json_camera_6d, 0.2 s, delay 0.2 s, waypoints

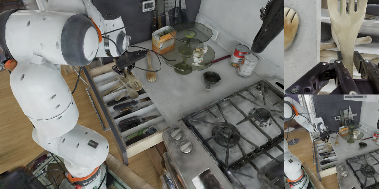R -82 -112 1067, 13 61 78, -85 47 -23, 23. Camera 779, 0 -66 -75
{"arm": {"position": [-0.082, -0.112, 1.067], "rotation": [0.503, 0.638, -0.583, -0.855, 0.467, -0.226], "gripper": 0.023}}

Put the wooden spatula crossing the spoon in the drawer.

{"arm": {"position": [-0.113, -0.124, 1.079], "rotation": [0.517, 0.612, -0.598, -0.844, 0.479, -0.239], "gripper": 0.000}}
